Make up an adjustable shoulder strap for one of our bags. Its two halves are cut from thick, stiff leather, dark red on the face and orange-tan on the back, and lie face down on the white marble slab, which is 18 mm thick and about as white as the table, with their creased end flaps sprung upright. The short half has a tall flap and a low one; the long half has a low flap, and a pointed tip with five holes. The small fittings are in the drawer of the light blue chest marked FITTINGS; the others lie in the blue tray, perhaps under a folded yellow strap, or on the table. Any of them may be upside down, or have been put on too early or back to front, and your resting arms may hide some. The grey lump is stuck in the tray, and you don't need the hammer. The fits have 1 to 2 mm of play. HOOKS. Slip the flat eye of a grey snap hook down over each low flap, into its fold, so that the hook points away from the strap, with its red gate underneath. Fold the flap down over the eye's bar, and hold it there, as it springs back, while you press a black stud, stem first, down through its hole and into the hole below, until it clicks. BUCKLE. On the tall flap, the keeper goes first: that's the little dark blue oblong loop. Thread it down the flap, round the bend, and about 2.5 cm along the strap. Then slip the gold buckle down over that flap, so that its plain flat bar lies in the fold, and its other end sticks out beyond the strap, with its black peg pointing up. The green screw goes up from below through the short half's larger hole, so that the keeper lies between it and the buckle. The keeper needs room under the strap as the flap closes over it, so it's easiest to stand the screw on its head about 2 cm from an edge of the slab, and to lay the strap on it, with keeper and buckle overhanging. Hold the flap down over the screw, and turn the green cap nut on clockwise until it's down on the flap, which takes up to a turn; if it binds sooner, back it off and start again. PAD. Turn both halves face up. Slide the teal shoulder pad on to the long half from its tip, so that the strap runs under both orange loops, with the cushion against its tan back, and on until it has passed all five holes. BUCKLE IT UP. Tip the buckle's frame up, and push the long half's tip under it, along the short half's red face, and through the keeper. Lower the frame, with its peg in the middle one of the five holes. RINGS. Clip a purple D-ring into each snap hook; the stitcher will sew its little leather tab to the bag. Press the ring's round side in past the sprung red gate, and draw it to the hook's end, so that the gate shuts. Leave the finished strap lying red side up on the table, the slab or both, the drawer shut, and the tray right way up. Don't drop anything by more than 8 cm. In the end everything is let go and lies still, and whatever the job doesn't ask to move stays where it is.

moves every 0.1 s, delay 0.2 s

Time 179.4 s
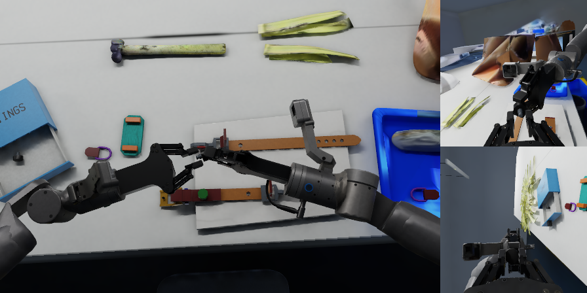C573 R496656294405503530505599509019e619630224 L496657292595491531532508405018e390625214

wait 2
R500505503502503493490 L486501496
R500510507505506486490 L471502492
R501509508506507483490 L465509499493498504500
R501509508505507483490e501503497 L468513505486497508500
R500508507505506483490e499506498 L470511507485496509500
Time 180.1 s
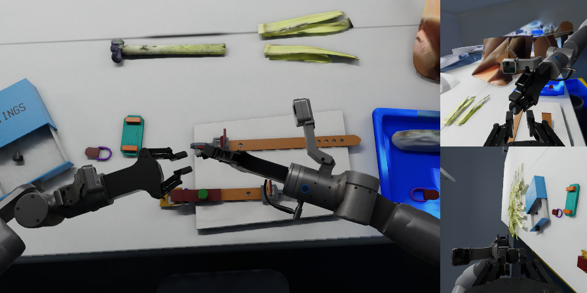C573 R496660296408514536519597512019e620629224 L489658290595493531531506405020e388623210

R499508507505506484490 L469510508485496509500
R498508507505505484490 L469511507485495509500
R498508507504504483490 L469510509486494510500
R499509507504503482490 L469510508486494509500
R499508507504503482490e488505512 L470509508486494509500
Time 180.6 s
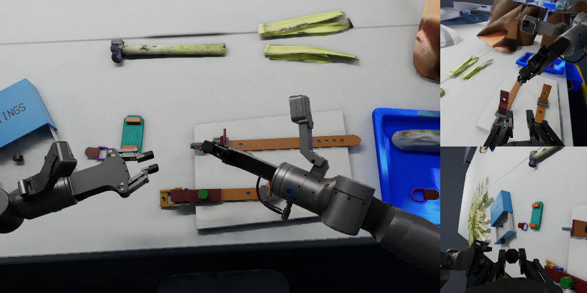C573 R497666300421538548550585517019e618629226 L474665293592517536539484409020e384618203

R499508508503503483490e486507513 L468511509486493509500
R497508507502502483490 L468510510486492509500e497499493
R498509507502502482490 L468511510486491509500e498500494
R498507508502502482490 L468511510487490509500
R499509508501501482490 L468512509487490509500
